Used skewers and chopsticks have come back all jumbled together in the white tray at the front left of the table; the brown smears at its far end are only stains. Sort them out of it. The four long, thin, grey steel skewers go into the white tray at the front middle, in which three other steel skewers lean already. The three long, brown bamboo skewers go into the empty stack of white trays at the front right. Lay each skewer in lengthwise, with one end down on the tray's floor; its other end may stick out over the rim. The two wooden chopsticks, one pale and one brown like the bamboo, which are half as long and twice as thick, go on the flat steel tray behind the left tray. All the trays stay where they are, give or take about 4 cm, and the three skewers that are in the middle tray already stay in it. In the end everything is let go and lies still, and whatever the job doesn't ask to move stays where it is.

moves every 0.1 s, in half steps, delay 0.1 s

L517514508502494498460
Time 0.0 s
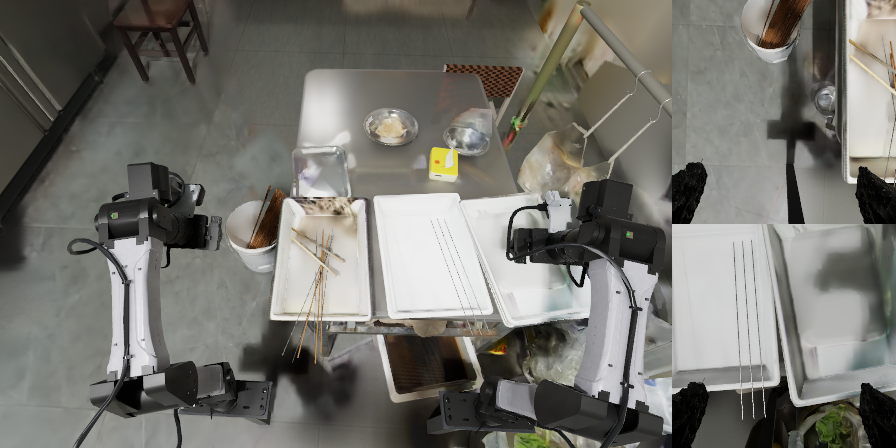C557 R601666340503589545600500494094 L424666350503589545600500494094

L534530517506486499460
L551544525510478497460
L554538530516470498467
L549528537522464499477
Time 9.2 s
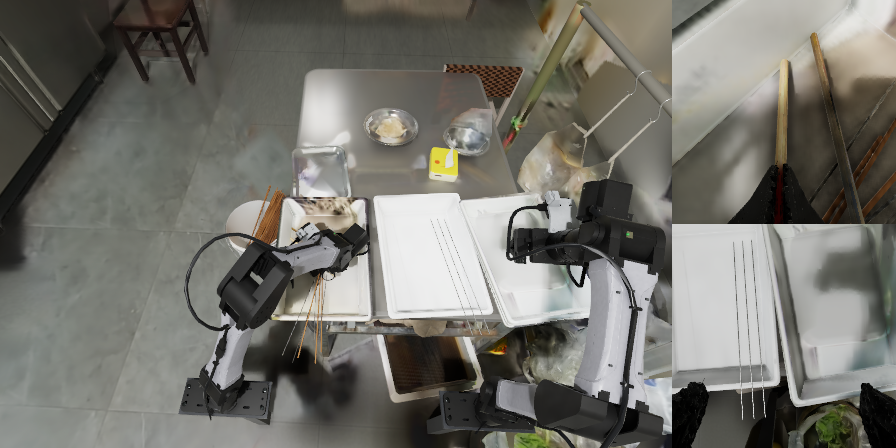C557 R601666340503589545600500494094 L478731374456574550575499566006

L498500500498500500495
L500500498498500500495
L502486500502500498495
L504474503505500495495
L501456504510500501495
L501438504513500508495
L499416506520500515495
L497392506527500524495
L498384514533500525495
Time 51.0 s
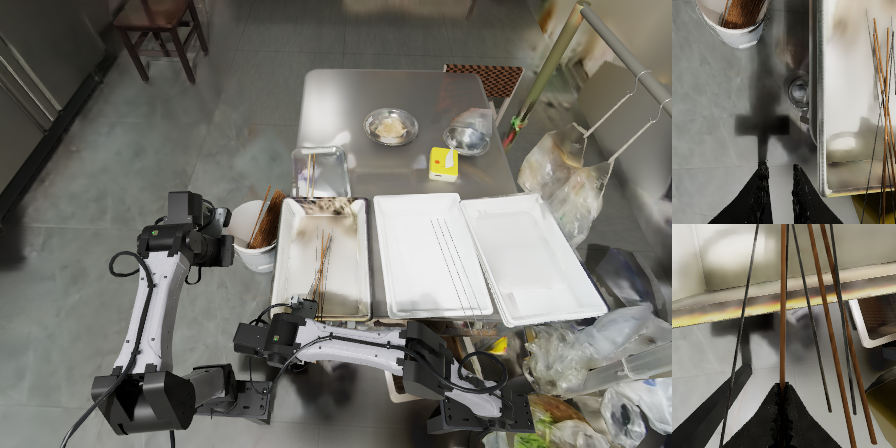C557 R477721309508593535598500480002 L435688350516590540599485493018

hold
hold
hold
R502480498500500502498
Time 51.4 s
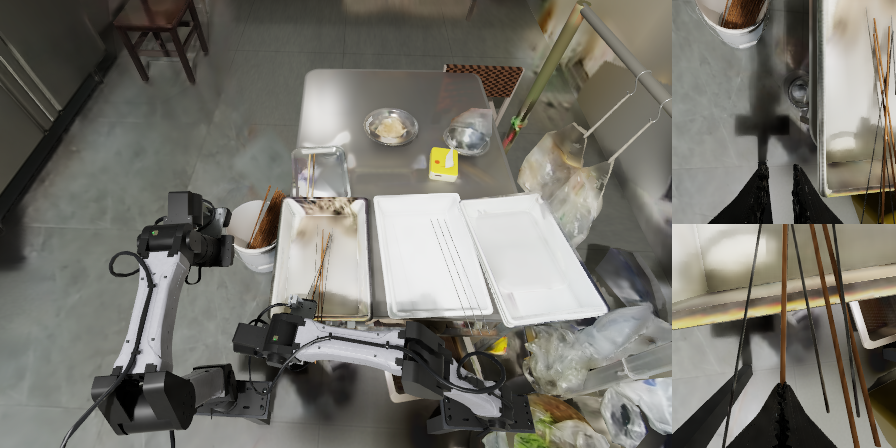C557 R476722310507593536598500480002 L435688350516590540599485493018

R502466498501500506498
R502454498512500502498
R502440498521500497498
R502436498527500494498
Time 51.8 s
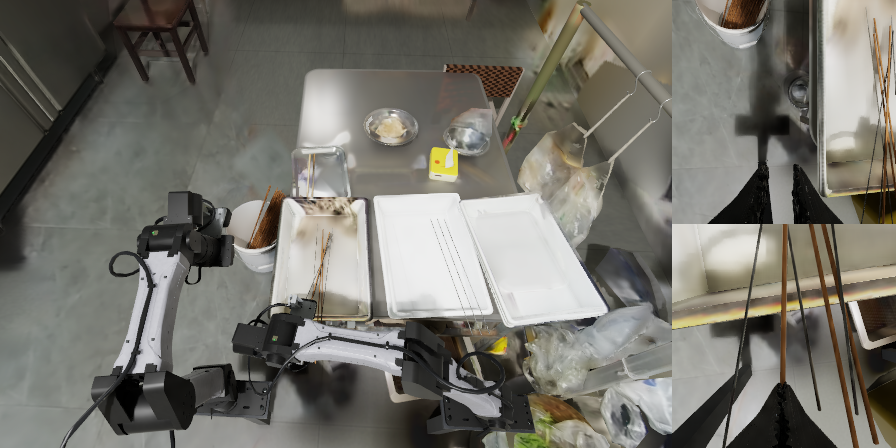C557 R475718309507592538598501481002 L435688350516590540599485493018

R510448501528502490498
R521476507520504487498
R522488513514506488498
R518490515509506493498
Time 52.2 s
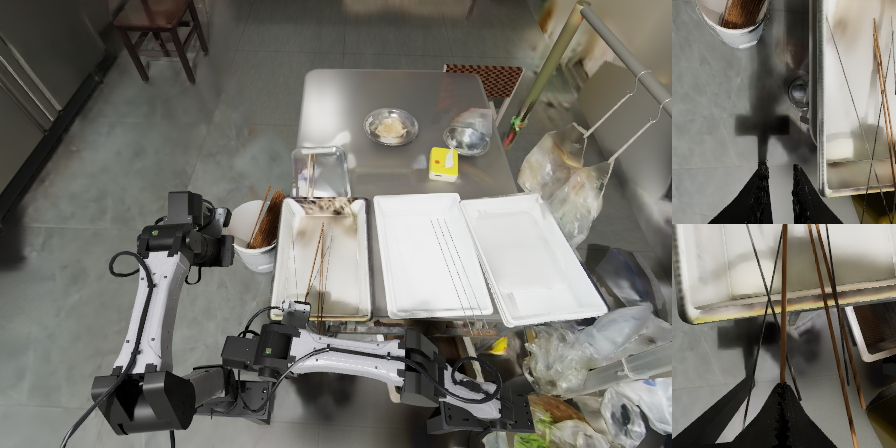C557 R475713308509588547598499482002 L435688350516590540599485493018

R513486512506504497498
R511486510506504499498
R509486509
R507488509
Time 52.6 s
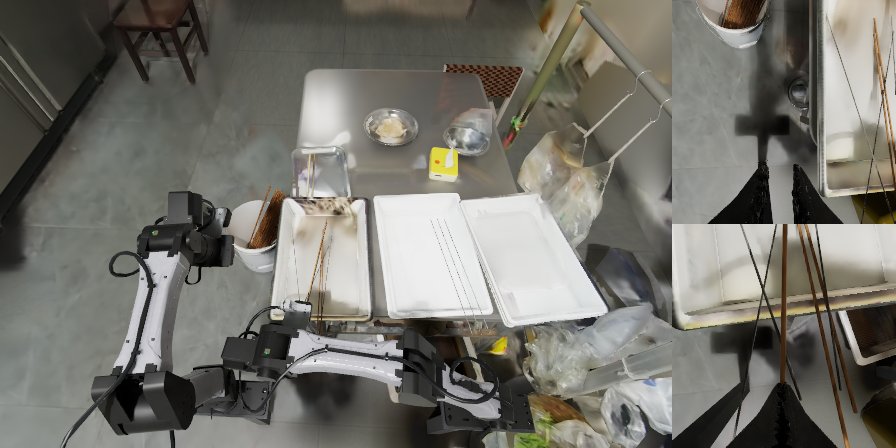C557 R476713309511587548598498481002 L435688350516590540599485493018

R505490507
R503492505
R502492500
R500492500
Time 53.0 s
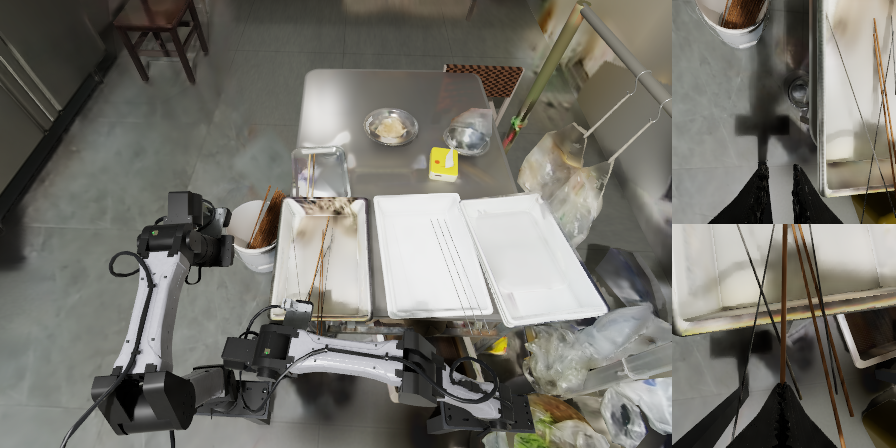C557 R476713309512586549598498480002 L435688350516590540599485493018

R500494500
R500494500
R500494500
R500494500
R500494500
R500494498
R500494498
R500494500
R500494500
R500494498
R500494498
R500496500
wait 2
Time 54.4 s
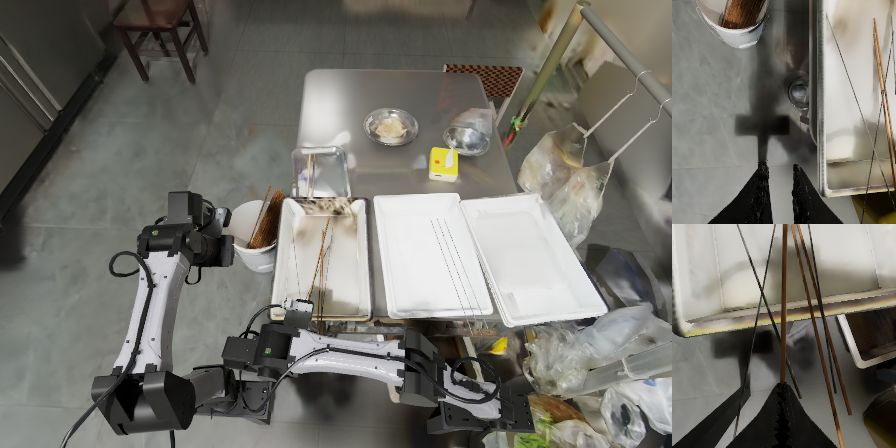C557 R476712309511586549598499480002 L435688350516590540599485493018

hold
hold
R528502502498498500498
R554502505498494500498
R572498508498492502498
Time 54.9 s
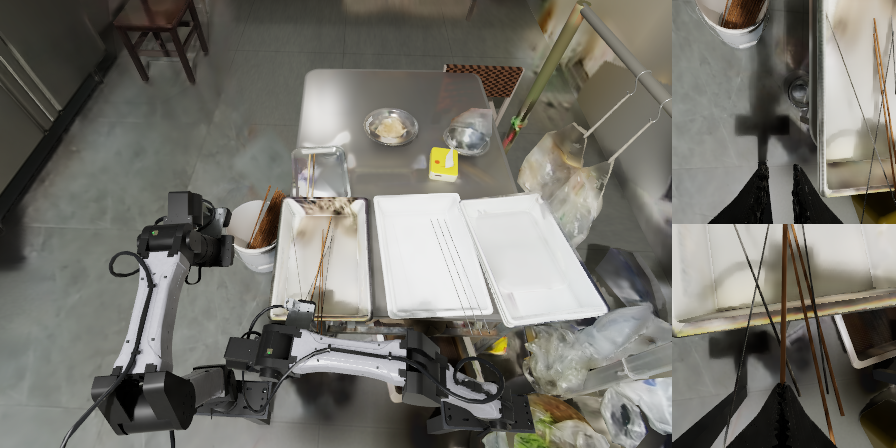C557 R483713308515586549598493481002 L435688350516590540599485493018

R563494515498492512498
R556498518498490514498
R554508516498490512498
R553512513499488510498
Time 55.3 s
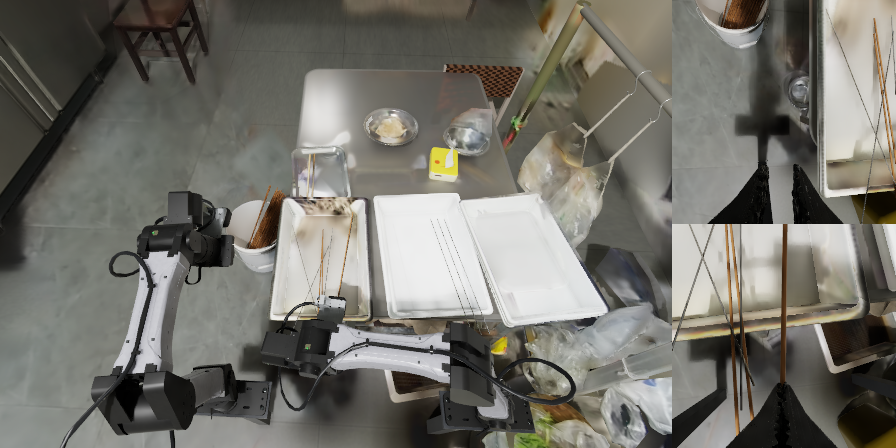C557 R499709310513586549598494483002 L435688350516590540599485493018

R553514513497488510498
R527512510497490510498
R527510510497490510498
R535514509497488508498
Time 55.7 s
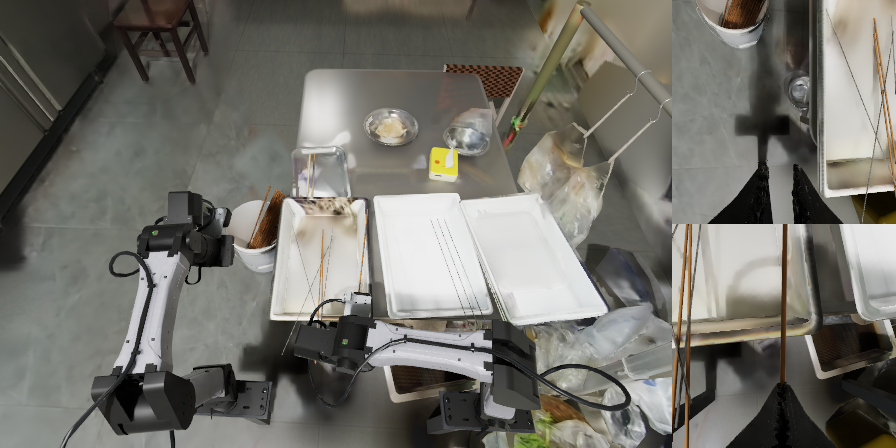C557 R509708312510586550599497486002 L435688350516590540599485493018

R559516508495488505498
R535510507495490507498
R531508506495490507498
R537514507495488505498
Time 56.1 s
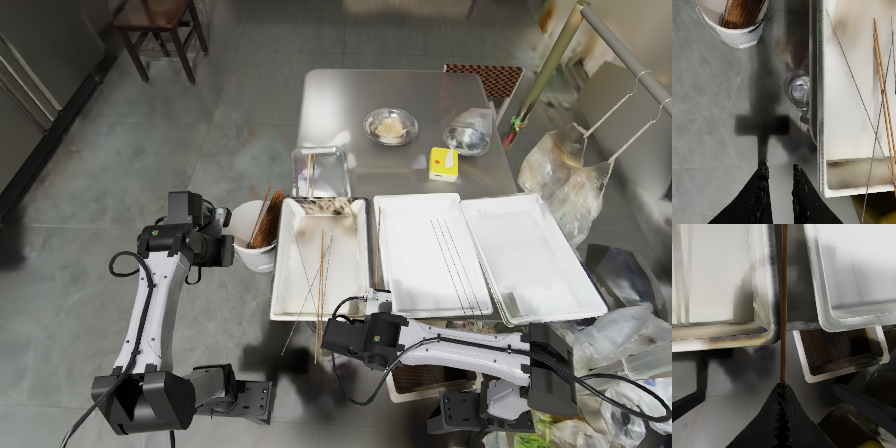C557 R520708313508586550599497489002 L435688350516590540599485493018

R560518506494488503498
R538514505495490505498
R533510507495488507498
R539514507495486505498
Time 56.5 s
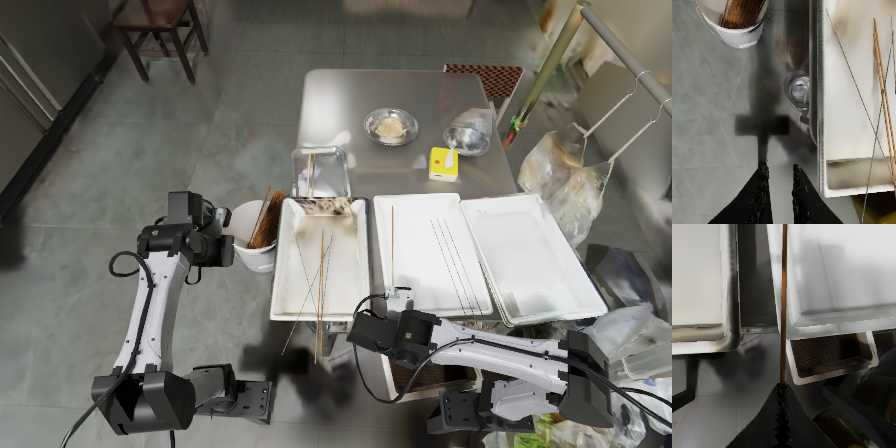C557 R532708314507586550600497492002 L435688350516590540599485493018

R559516510494488503498
R533512507495488505498
R531510506495486505498
R540516505494484503498
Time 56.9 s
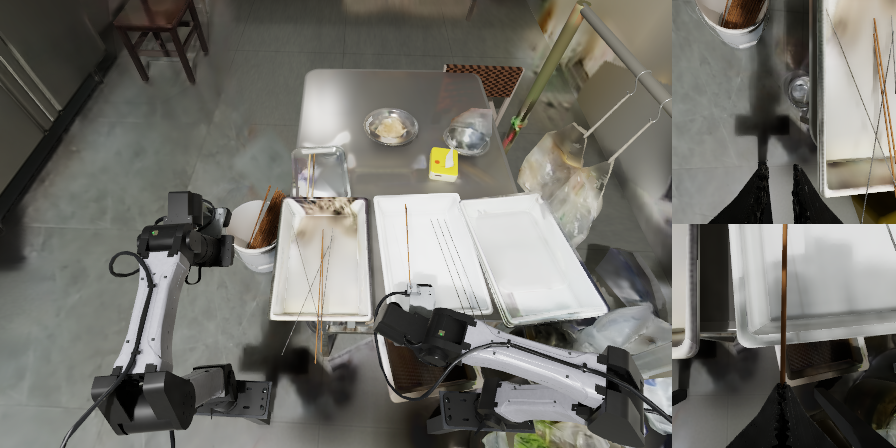C557 R543708315506587549600497494002 L435688350516590540599485493018

R559516508494484503498
R531510506495486505498
R529510508495482505498
R537514509494482503498
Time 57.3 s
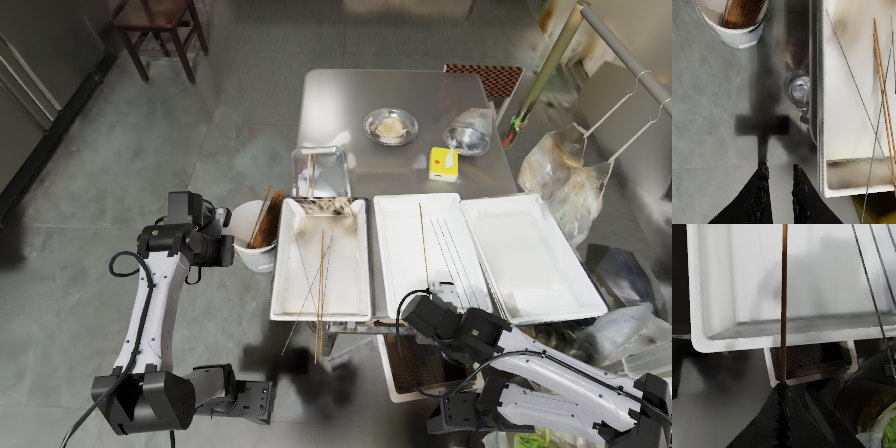C557 R554707316505587549600497496002 L435688350516590540599485493018

R551514509494484503498
R529508508495482503498
R513522506485478504498
R508536503475480503498
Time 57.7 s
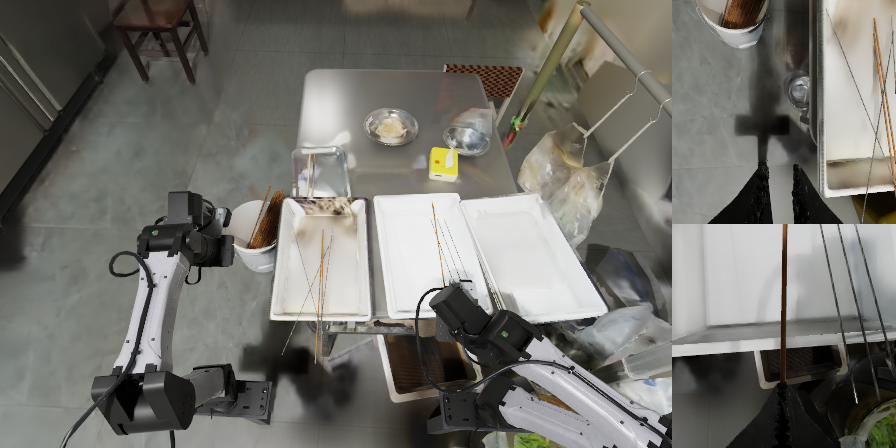C557 R565707317504588548600497497002 L435688350516590540599485493018

R504536503475482503498
R486538500475482505498
R476540499475482505498
R476538499477486505498
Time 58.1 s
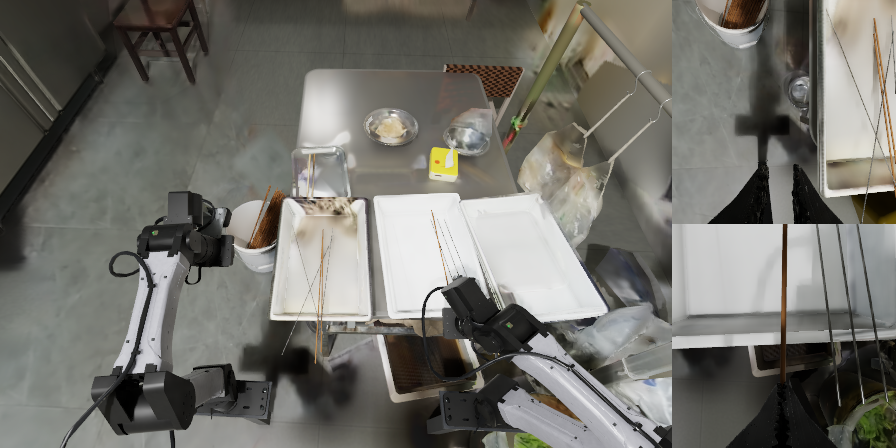C557 R568711317504592538600496500002 L435688350516590540599485493018

R478534501485490506498
R477530503491492509498
R477532503495492509498
R477532507497494510498
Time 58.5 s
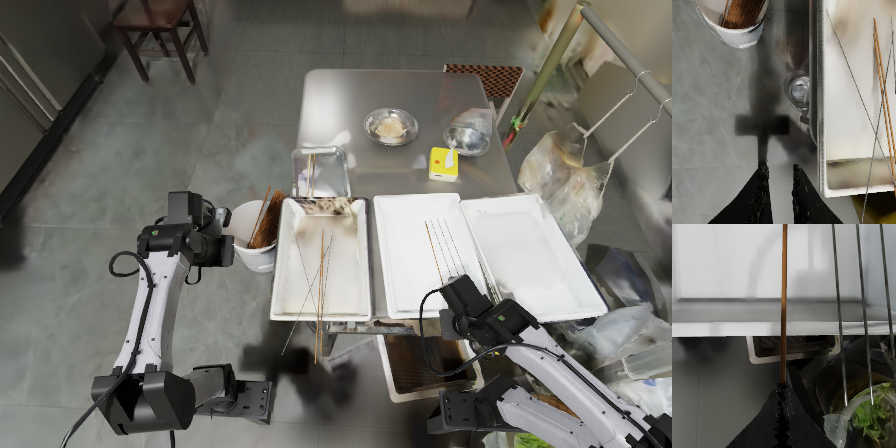C557 R568715315504595532600495501002 L435688350516590540599485493018

R476530513499494510498
R474520517501494510498
R473514519503494510498
R473510519503494510498
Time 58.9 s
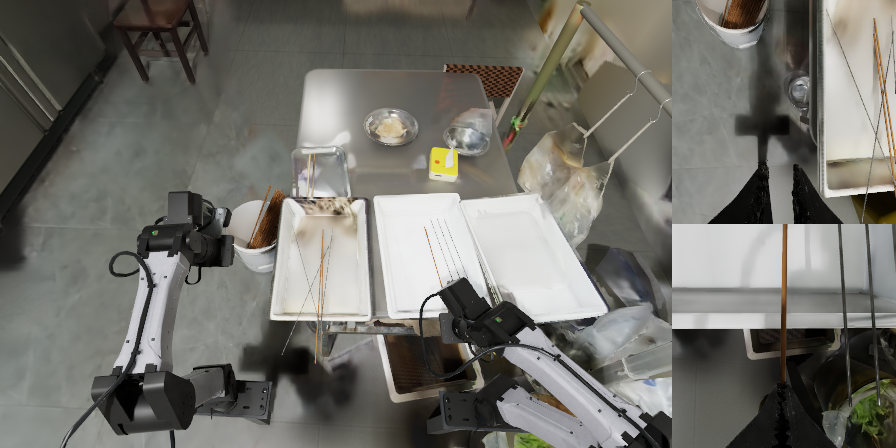C557 R568717315505595531600495502002 L435688350516590540599485493018

R474512517501494510498
R474510517501494510498
R474512517501494510498
R478508515501496508498
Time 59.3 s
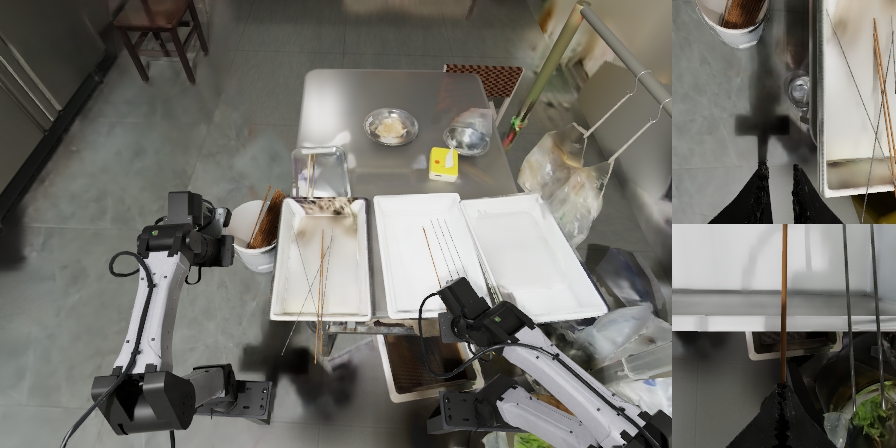C557 R567718315503595531600496503002 L435688350516590540599485493018

R484504512503498506498
R488500511503498505498
R495500505
hold
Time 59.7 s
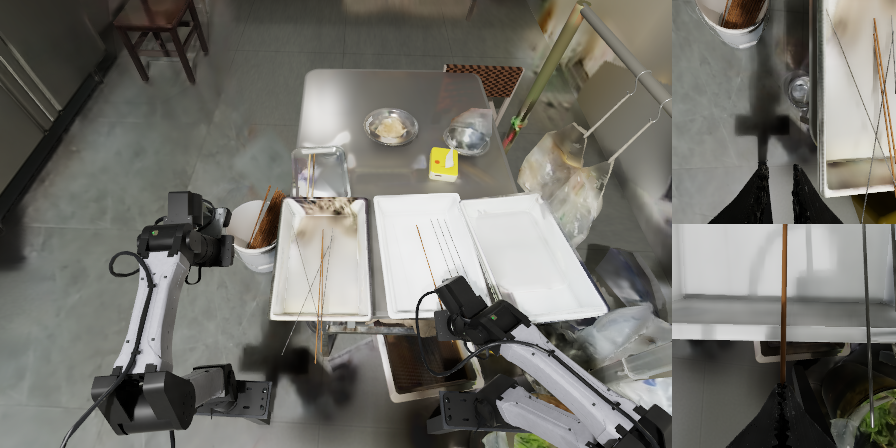C557 R565718317499595532600499504002 L435688350516590540599485493018

hold
hold
hold
R502500498500502500514
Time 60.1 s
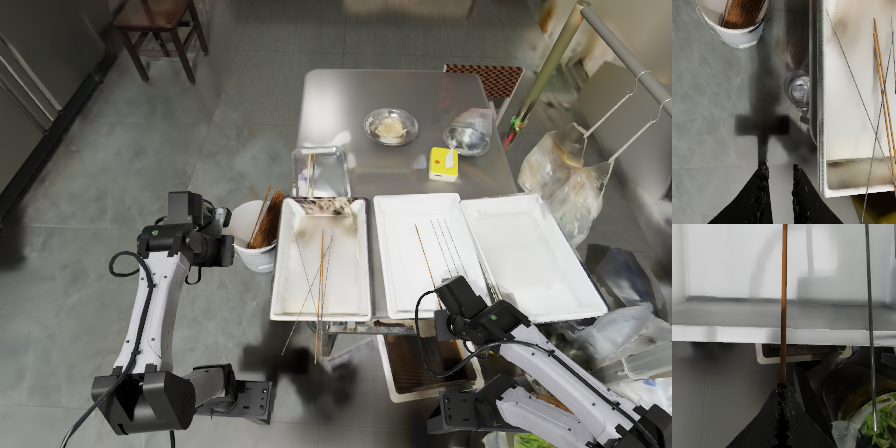C557 R565719317499595532600499505002 L435688350516590540599485493018

hold
hold
R502500498500502500491
R502500498500502500491
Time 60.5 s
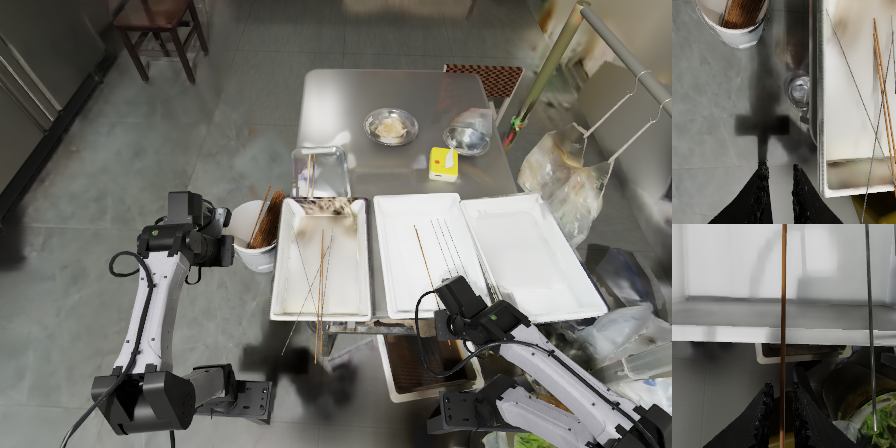C557 R565719317499595532600499505009 L435688350516590540599485493018

hold
hold
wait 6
R500504498496500497508
R502508498494500497508
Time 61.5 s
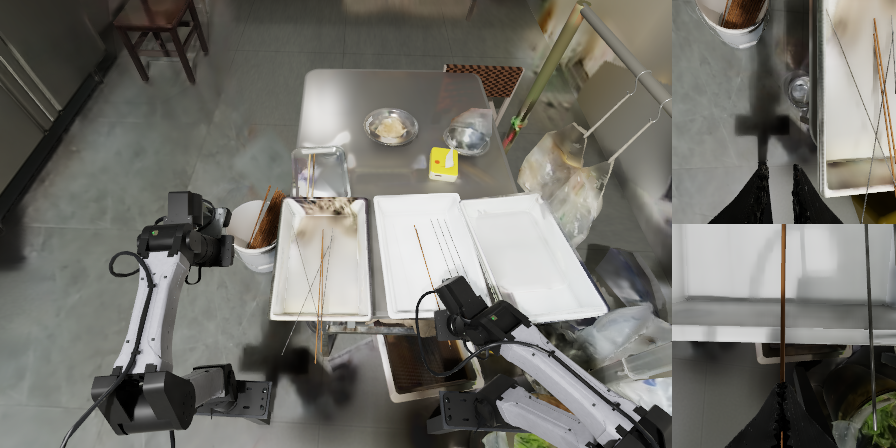C557 R565719317499595532600499504006 L435688350516590540599485493018

R503512496493500495505
R503516496491500495500
R501514496491498495500
R501510496493498495500
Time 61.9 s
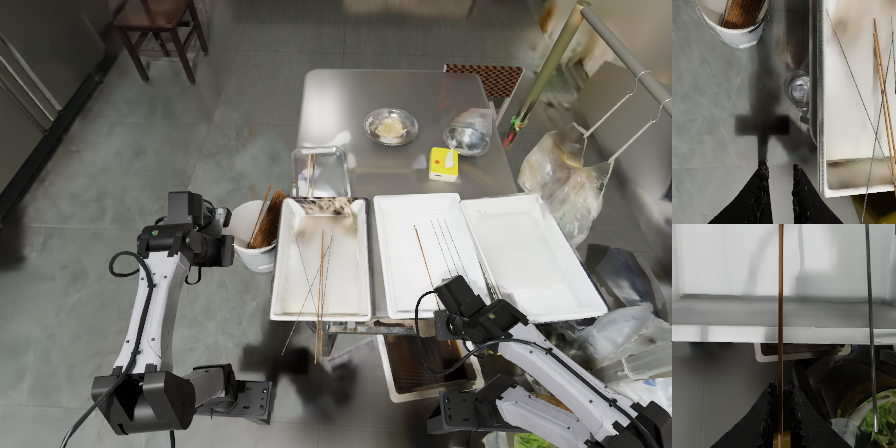C557 R565720317501595530600498504011 L435688350516590540599485493018

R500506498
R500504498
R500504498
hold
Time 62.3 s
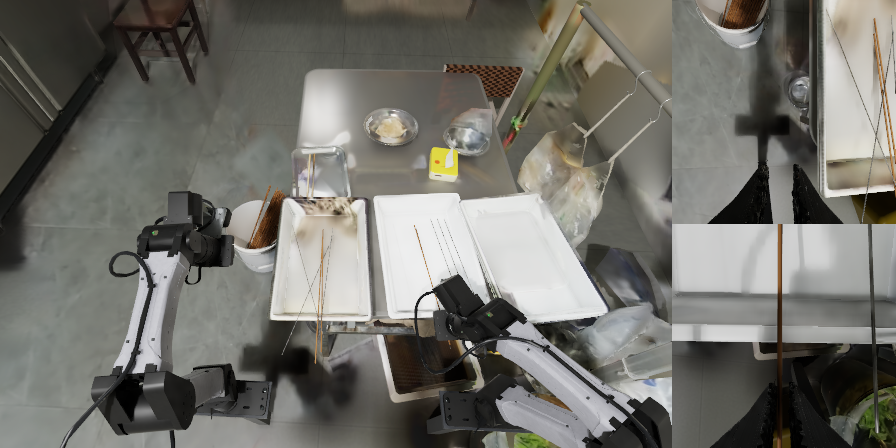C557 R565720316501596529600497504011 L435688350516590540599485493018

hold
hold
hold
hold
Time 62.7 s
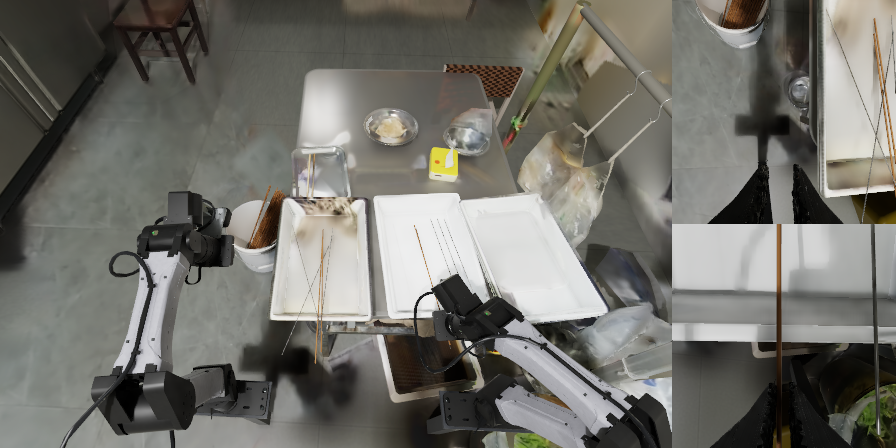C557 R565721316502596528600497504011 L435688350516590540599485493018

hold
R498496500500500500489
R498496502502500500489
R498496502
R500496502
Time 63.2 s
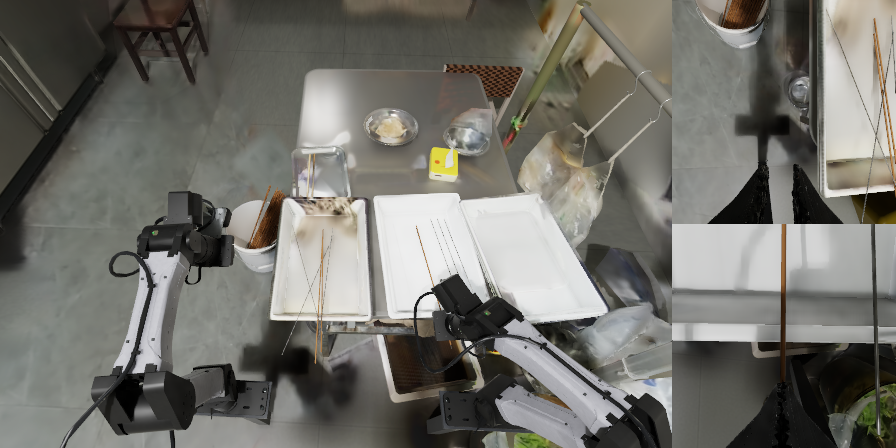C557 R565721316502596528600497504002 L435688350516590540599485493018

R500496502
R500496502
R500496502
R500496502
R500496502
R500496502
hold
R500498502
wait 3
R499488504506500503499
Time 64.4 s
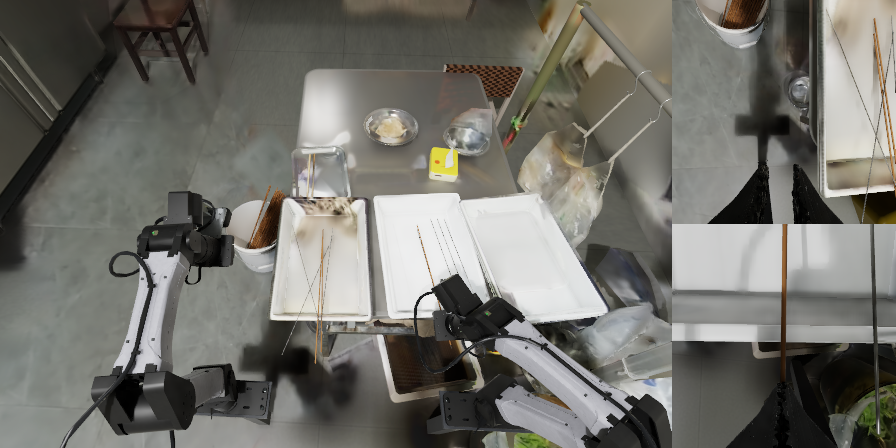C557 R565721316502596528600497504002 L435688350516590540599485493018

R499478504511500508498
R499462506517500506498
R499454506520500505499
R501448506518500498499
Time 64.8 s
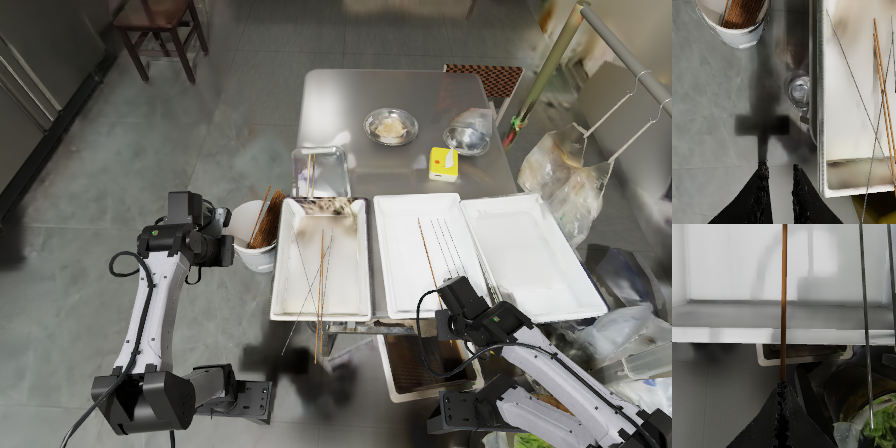C557 R565716317498593536600501504002 L435688350516590540599485493018

R505446507517502494499
R507464505511502493498
R510484501505504493499
R510500497501504494498
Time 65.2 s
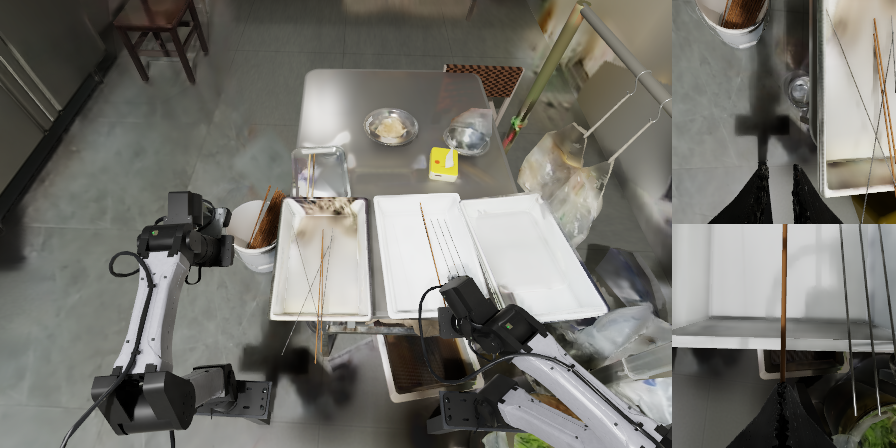C557 R565709318499590543600499504002 L435688350516590540599485493018

R506502499
R504502501
hold
hold
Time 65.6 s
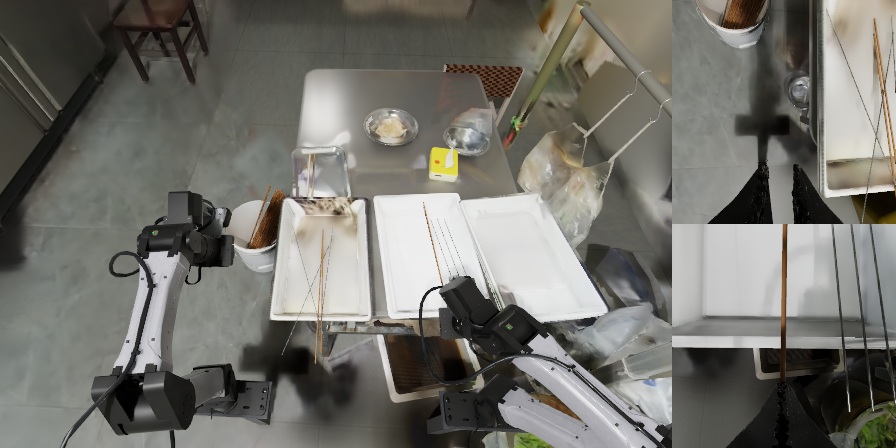C557 R565709318501590543600498503002 L435688350516590540599485493018

hold
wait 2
R498518500494498501499
R498532498490498503499
R498532498490498503499
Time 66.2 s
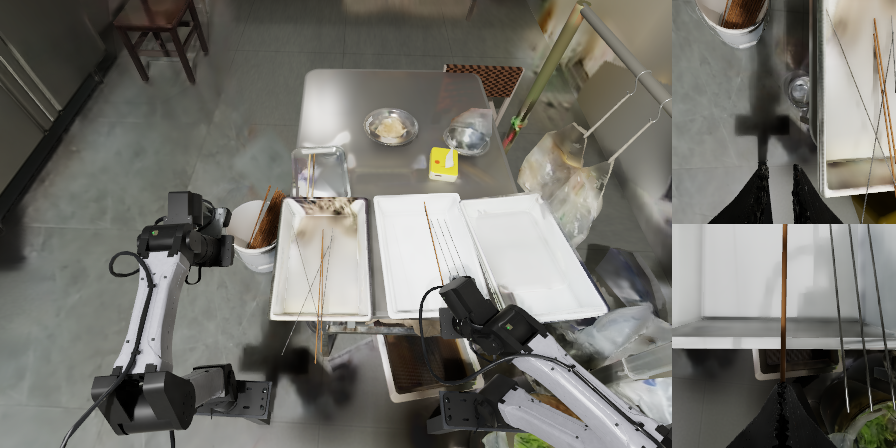C557 R566709318501590543600497502002 L435688350516590540599485493018

R495542495487498504499
R493546495487496506499
R490546497487494508499
R488540498489494509499
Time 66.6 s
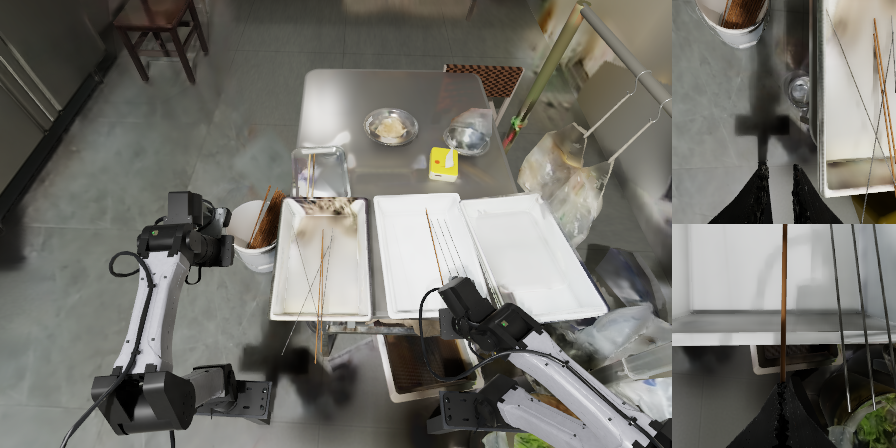C557 R567713317503592538600497500002 L435688350516590540599485493018

R486534500489492507499
R486534500488492502499
R488532498488494502499
R490532497488494502499
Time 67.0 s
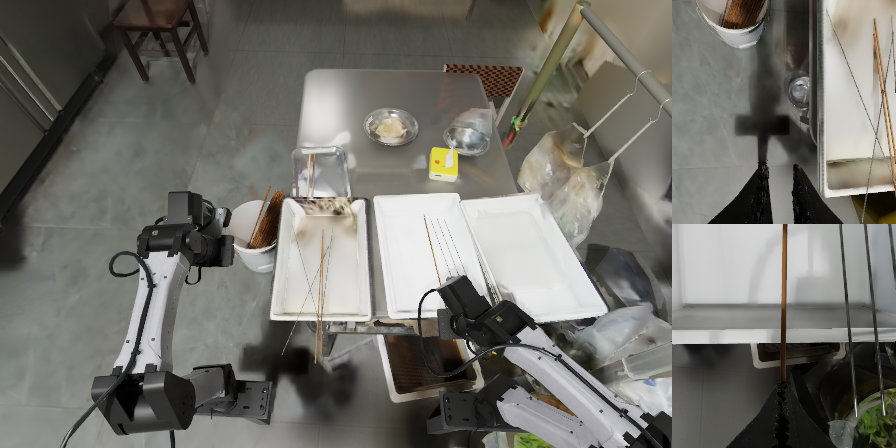C557 R567716317503594533600496501002 L435688350516590540599485493018

R490532497490494503499
R492528499490494503499
R492524499492494503499
R492520497495496503499
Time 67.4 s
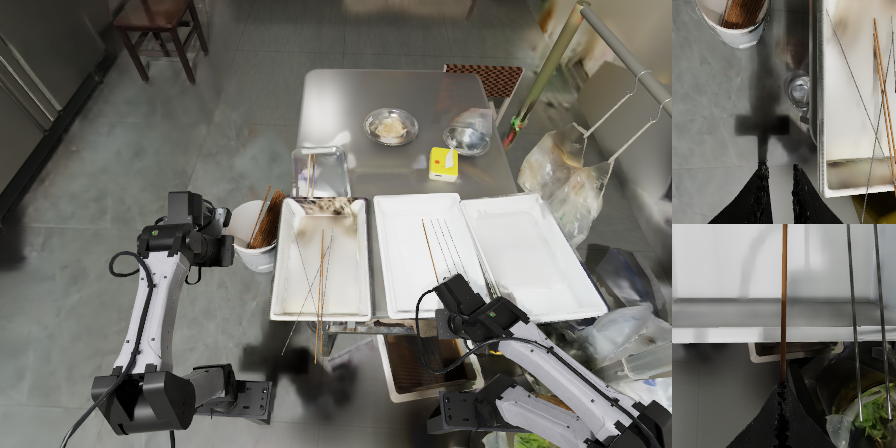C557 R567718317505595530600495501002 L435688350516590540599485493018

R490518497495496505499
R490518499497496506499
R492518499497496506499
R492516497495496503499
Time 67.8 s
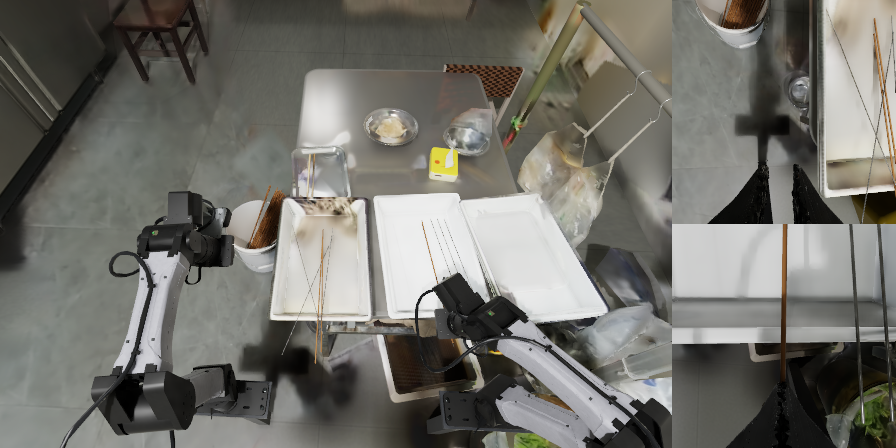C557 R566719317504595530600496502002 L435688350516590540599485493018

R494510497
R496506499
hold
hold
